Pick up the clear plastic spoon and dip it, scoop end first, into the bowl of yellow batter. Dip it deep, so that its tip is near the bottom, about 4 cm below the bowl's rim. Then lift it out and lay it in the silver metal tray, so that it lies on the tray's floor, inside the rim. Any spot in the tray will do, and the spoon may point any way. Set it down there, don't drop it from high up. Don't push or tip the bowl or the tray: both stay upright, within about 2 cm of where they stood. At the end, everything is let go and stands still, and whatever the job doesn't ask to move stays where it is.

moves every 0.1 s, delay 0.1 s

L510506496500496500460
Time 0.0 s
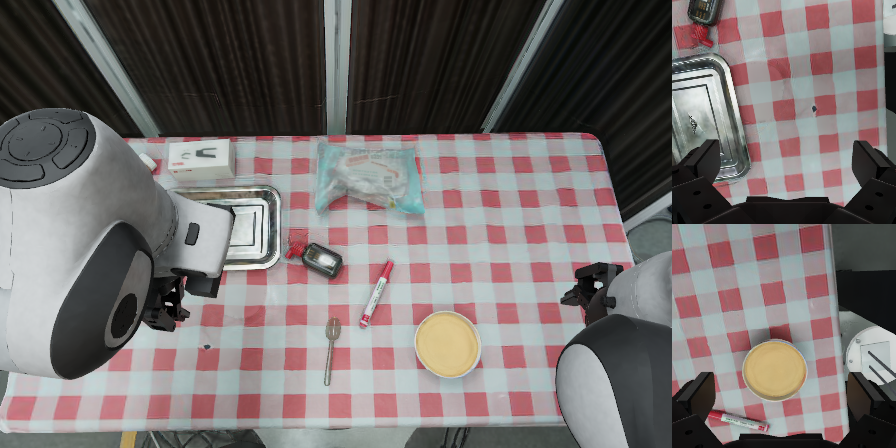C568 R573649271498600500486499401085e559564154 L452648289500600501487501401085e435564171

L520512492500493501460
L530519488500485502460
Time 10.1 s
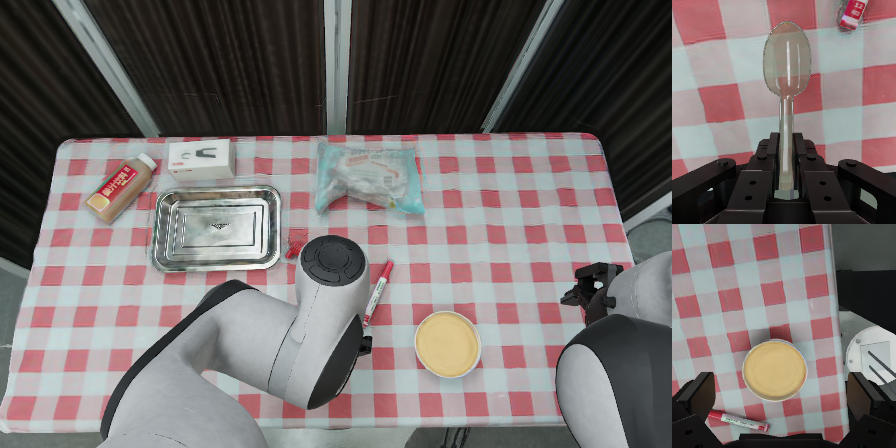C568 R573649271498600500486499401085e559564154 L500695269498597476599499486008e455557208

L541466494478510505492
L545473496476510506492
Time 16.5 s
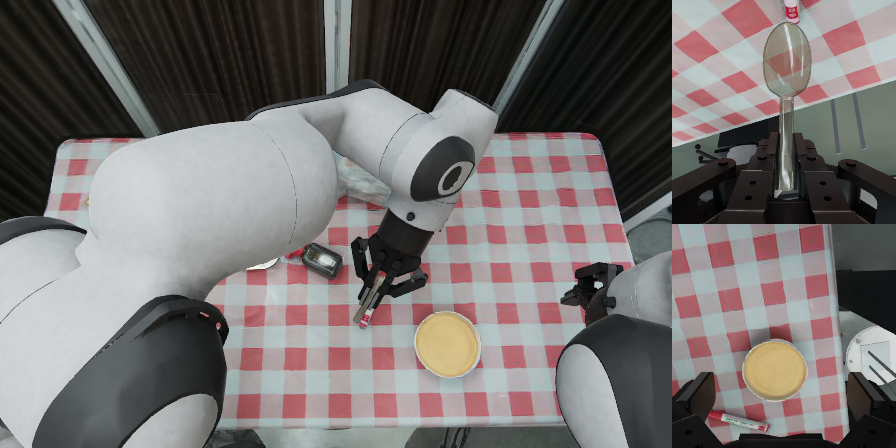C568 R573649271498600500486499401085e559564154 L510682291464573442585500448008e457576259

L459508512509505494492
L457508514509505494492
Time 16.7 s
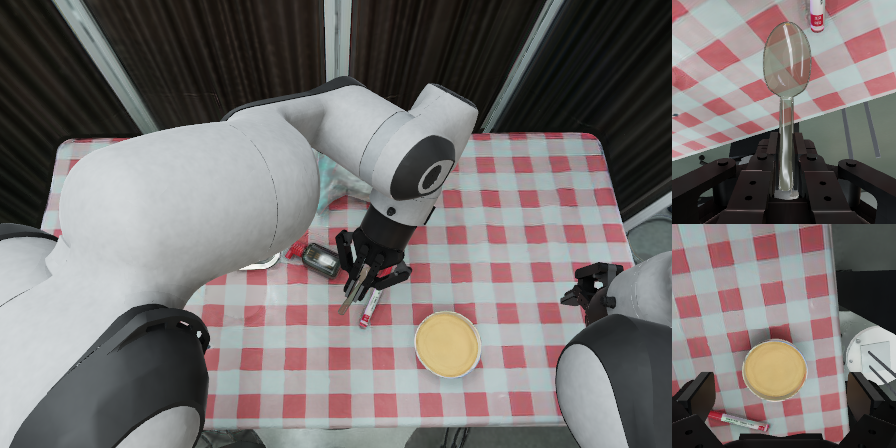C568 R573649271498600500486499401085e559564154 L504682294466576445585500447008e455573256

L454509516510506493492
L461508511508505494492
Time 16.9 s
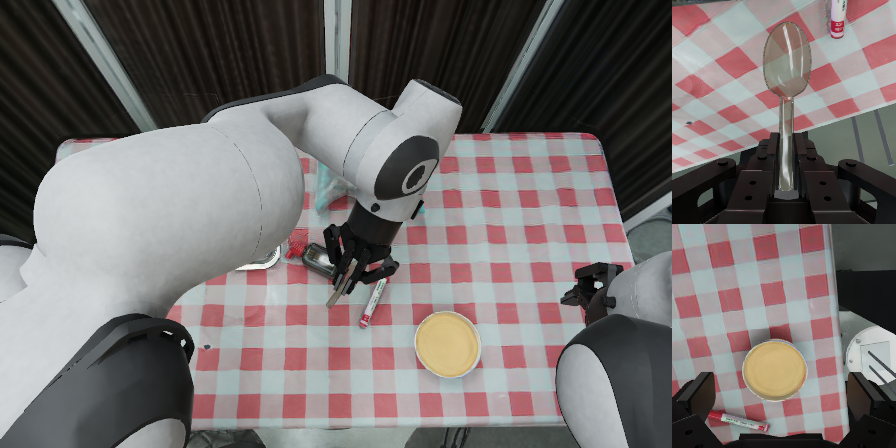C568 R573649271498600500486499401085e559564154 L498684298467580449584500446008e452571253

L459507512509505494492
L458508513509505494492
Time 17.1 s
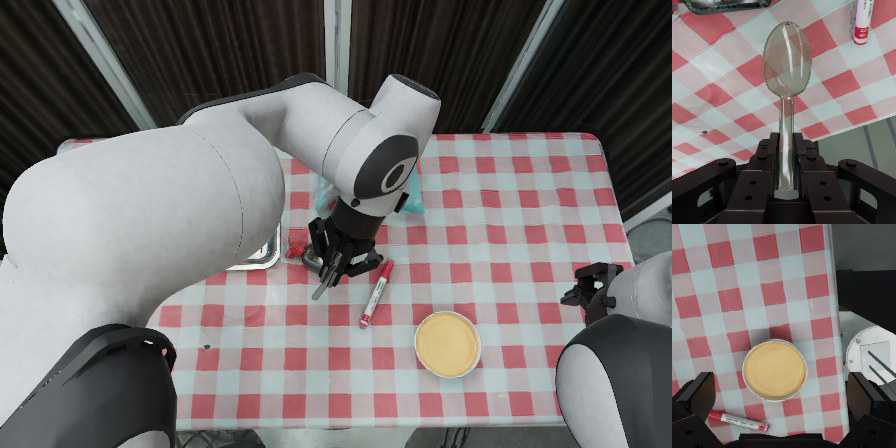C568 R573649271498600500486499401085e559564154 L494684300469581451584499445008e451569252

L454509516510506494492
L462508511508505495492
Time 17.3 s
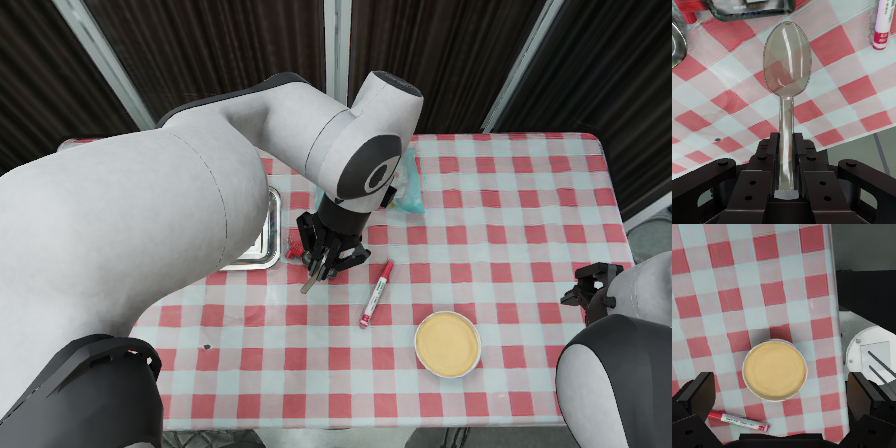C568 R573649271498600500486499401085e559564154 L489685304470584455583499444008e449568250

L460508511508505495492
L460508513509505494492
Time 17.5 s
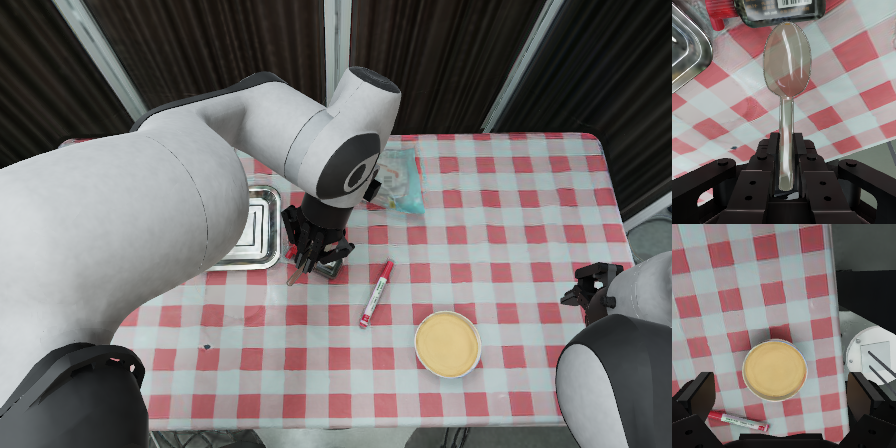C568 R573649271498600500486499401085e559564154 L484685307472586458582499443008e448566248

L456509516510506494492
L462508511508505495492
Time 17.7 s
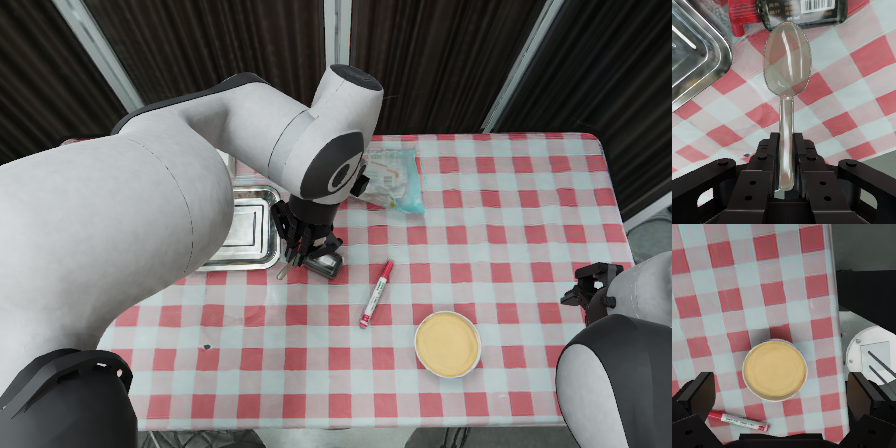C568 R573649271498600500486499401085e559564154 L479686310474589462581499442008e446565246

L461507511508505495492
L461508513508505494492
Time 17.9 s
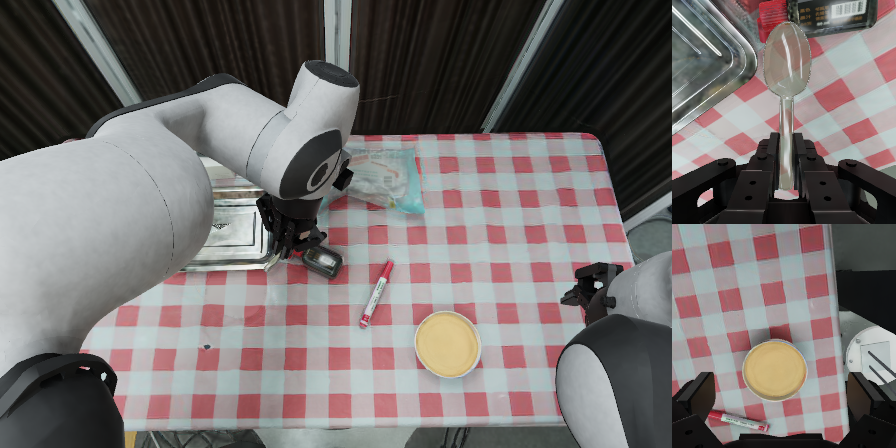C568 R573649271498600500486499401085e559564154 L474687313475590465581499441008e445565245

L457509516509506494492
L464508511508505495492
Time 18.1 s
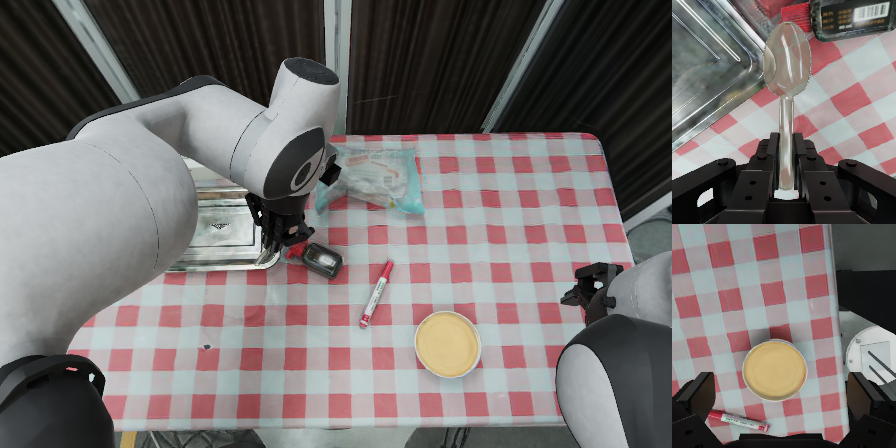C568 R573649271498600500486499401085e559564154 L469688317477592469580499440008e444564244

L462509511508505495492
L462511512508505495492
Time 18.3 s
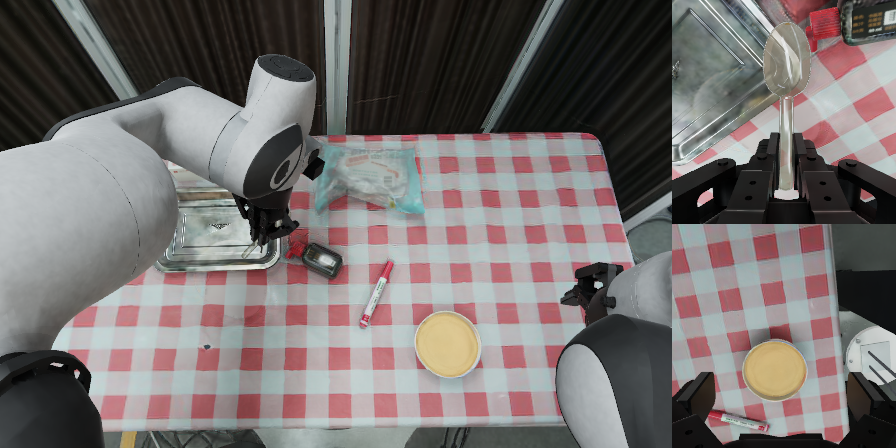C568 R573649271498600500486499401085e559564154 L464689320480594472579499439008e442564244

L459513515509506494492
L466511510507505495492
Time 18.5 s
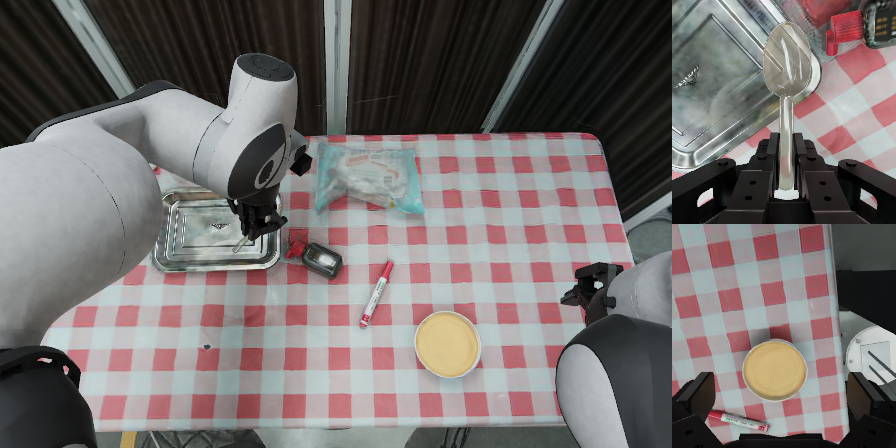C568 R573649271498600500486499401085e559564154 L459690324482595476578499438008e441564243

L466515510507505495492
L467519511507505495492
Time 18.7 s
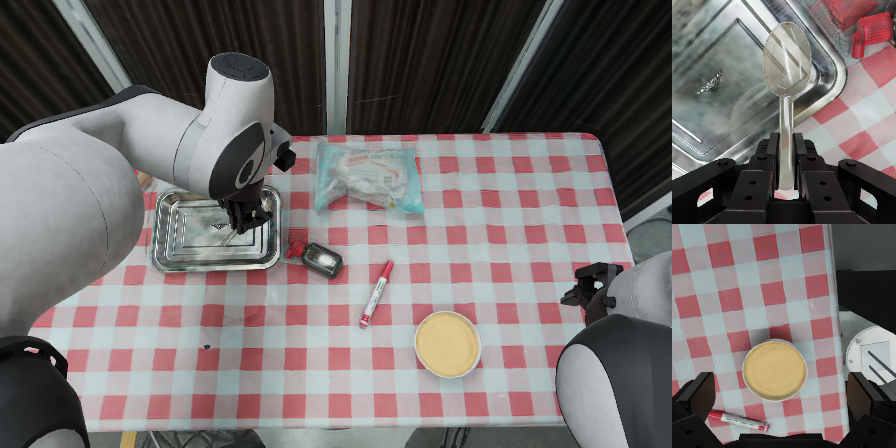C568 R573649271498600500486499401085e559564154 L454692326484596478578499437008e440564244

L465524514508505495492
L473522509506505496492
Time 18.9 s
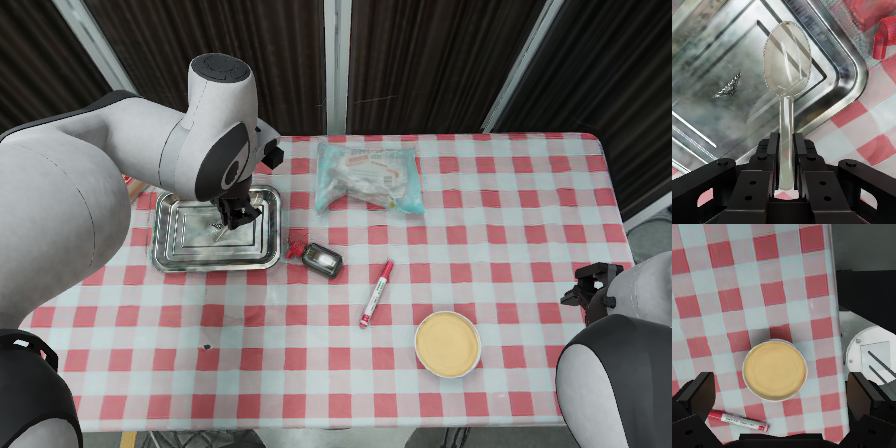C568 R573649271498600500486499401085e559564154 L449693329485597482577500436008e438564244

L478533507504504496492
L484542505503503497492
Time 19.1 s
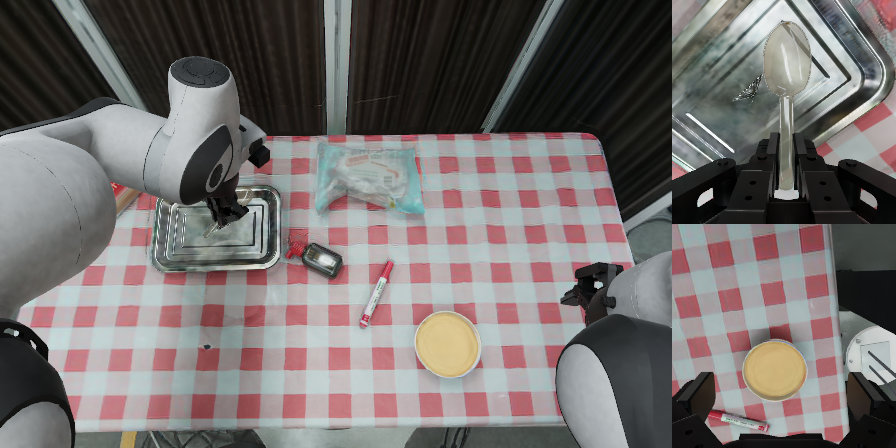C568 R573649271498600500486499401085e559564154 L445695331487598485576500435008e437565245

L488543504502503497492
L493550501501503498492
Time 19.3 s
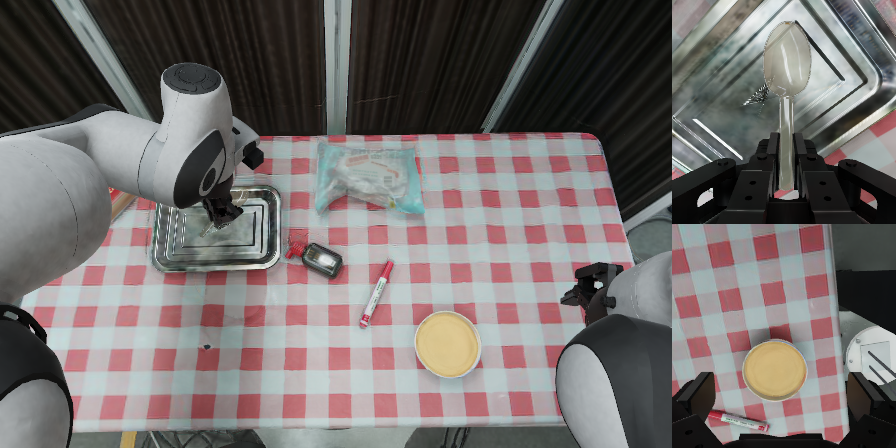C568 R573649271498600500486499401085e559564154 L443700332487598486576501435008e435566248

L496552499
L499545499
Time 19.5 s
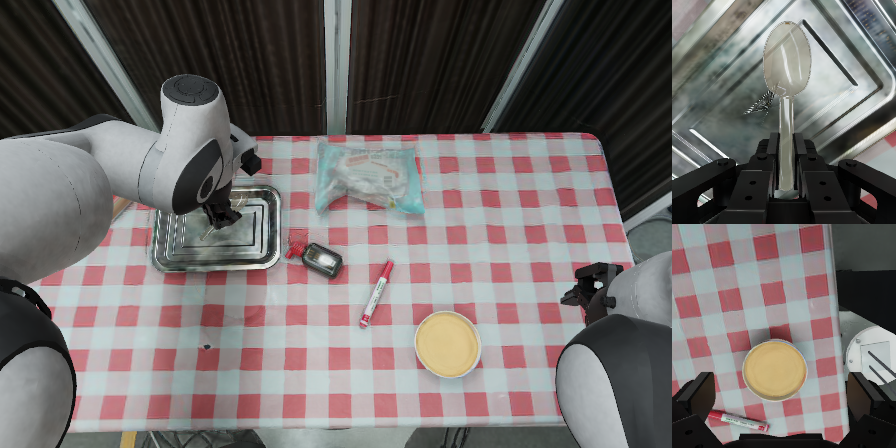C568 R573649271498600500486499401085e559564154 L442707332488598486575500434008e434569252

L501536499
L502525500
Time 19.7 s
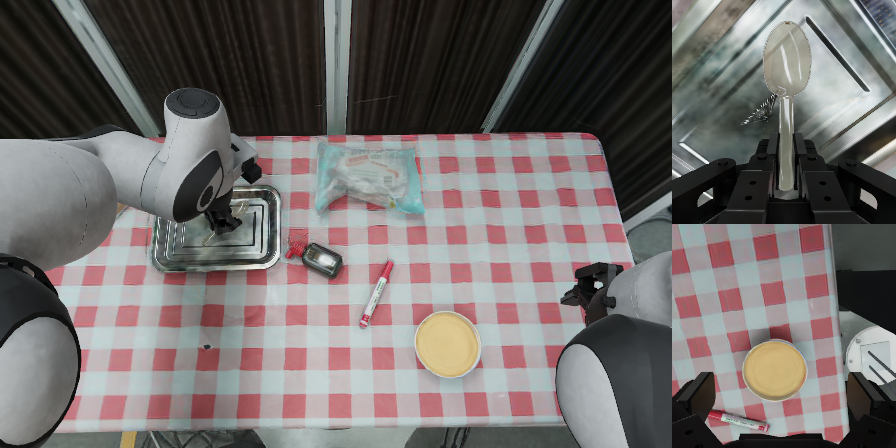C568 R573649271498600500486499401085e559564154 L441713332488598485574499433008e433571255

L503516502
L502509503
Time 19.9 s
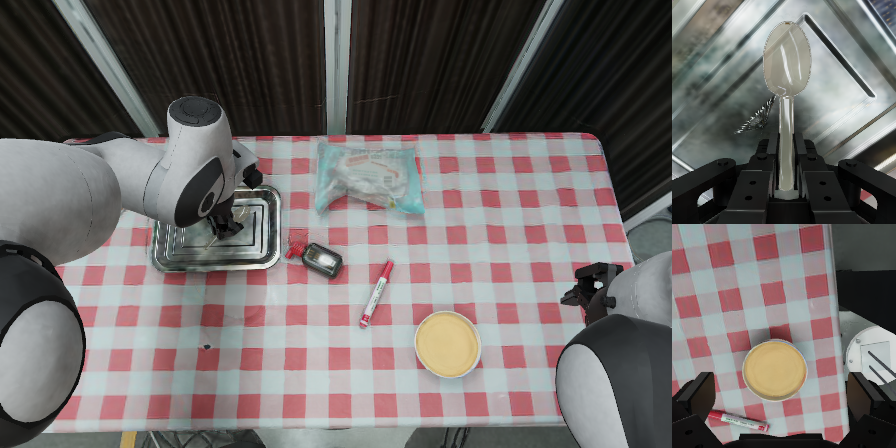C568 R573649271498600500486499401085e559564154 L442715331488598485574499433008e432572256

L502506503
L501506502502500500520
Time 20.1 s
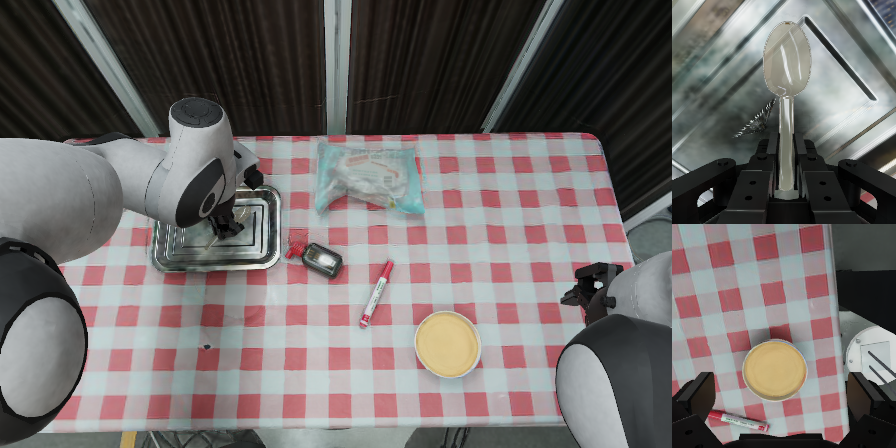C568 R573649271498600500486499401085e559564154 L442715332488598485574499433008e432572257

L501506501502500500520
L501507501502500500520
